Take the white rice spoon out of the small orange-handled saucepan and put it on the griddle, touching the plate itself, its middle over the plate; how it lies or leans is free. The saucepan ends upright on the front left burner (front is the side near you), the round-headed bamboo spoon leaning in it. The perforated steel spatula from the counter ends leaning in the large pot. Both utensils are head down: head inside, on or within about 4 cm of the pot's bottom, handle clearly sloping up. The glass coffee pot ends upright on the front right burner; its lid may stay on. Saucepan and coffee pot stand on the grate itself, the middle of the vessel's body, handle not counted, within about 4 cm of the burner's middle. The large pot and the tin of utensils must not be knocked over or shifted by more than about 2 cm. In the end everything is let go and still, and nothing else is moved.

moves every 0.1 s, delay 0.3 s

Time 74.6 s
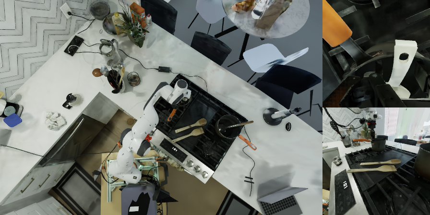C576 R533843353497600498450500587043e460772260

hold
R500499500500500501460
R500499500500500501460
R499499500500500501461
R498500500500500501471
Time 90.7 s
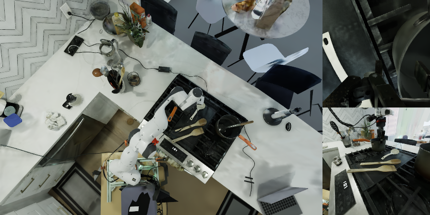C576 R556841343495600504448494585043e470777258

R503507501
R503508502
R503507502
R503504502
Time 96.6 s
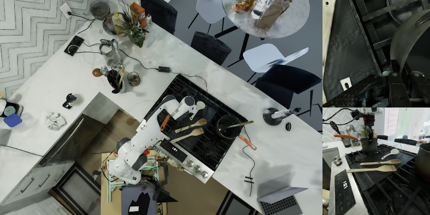C576 R537839321492600499447497585004e455757240

R453490474508500500496
R457490480508500500496
R463496487508500500496
R470500493509500499496
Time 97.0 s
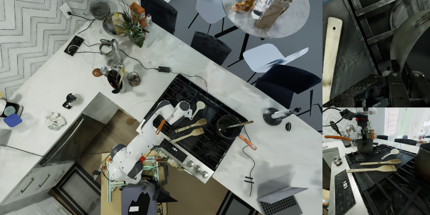C576 R530839314492600499448497585004e451752231

R474504497508501499496
R477504499508501499496
R479501500508501499496
R481496502507500499496
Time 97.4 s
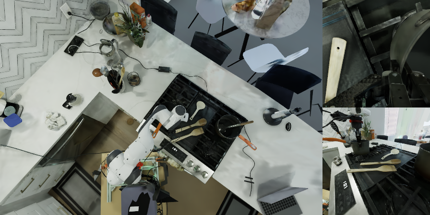C576 R523843308491600499447496585004e447749224

R481499502507500500496
R482501503506500500496
R482504503506500500496
R482506503505500500496
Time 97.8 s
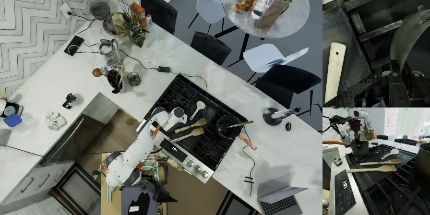C576 R522844307492600501448495585004e446749222

R483507503505500500496
R483506504504500501496
R483506504504500501496
R483506504504500501496
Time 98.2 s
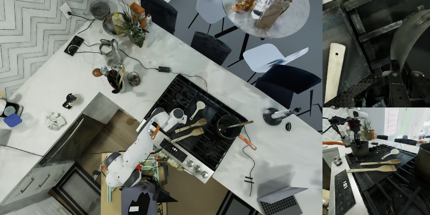C576 R522845307493600502448494585004e446748221

R483506504504500501496
R483506504504500501496
R483505503504500501496
R484505502503500501496
R485504502503500501496
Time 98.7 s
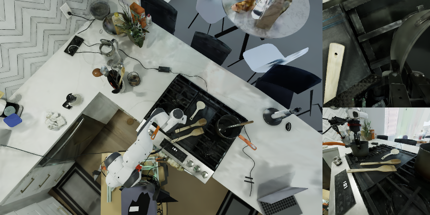C576 R522845307493600503448494585004e446748220

R486504502502500502496
R488504502
R490503501
R493502502
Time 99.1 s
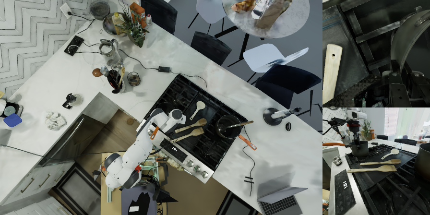C576 R521845308493600504447493585004e445748219

R493501501
R494501501
R495501501
R496501501
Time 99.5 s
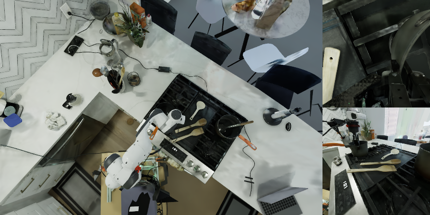C576 R519846308493600505447492585005e445748219

R497501501
R498501500
hold
hold
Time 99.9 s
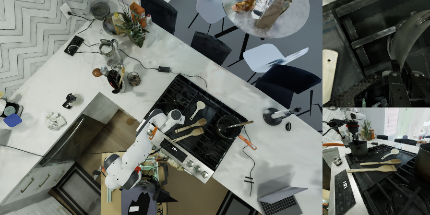C576 R518846308492600505448491585004e445748218

R499501500500500500539
R499501500500500500539
R499500500500500500536
R504495502501501499527
R507492503502501499518
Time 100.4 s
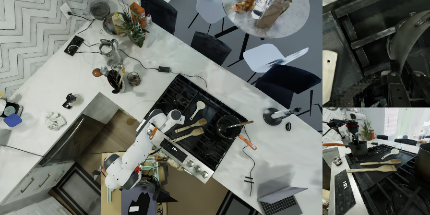C576 R517847307491600505447491585016e444748218

R507492502502501499509
R506493501
R505494500
R504496500
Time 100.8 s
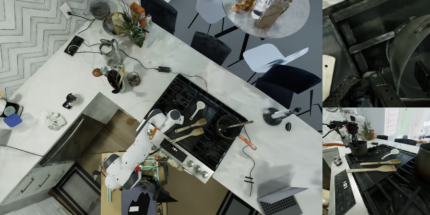C576 R517847308492599505448491585043e444748218

R503499499
hold
hold
hold
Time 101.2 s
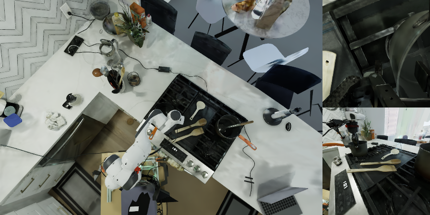C576 R518846308492599507448490585043e444748217

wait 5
R500491499
R501480499
R509464494501501498500
R517451488502502496500
R527458477504505492500
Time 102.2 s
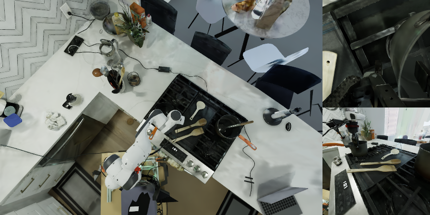C576 R518845308492599506448490585043e444748217

R534469468505507488500
R535482464504508486500
R532504468503509485500
R528521473502509484500
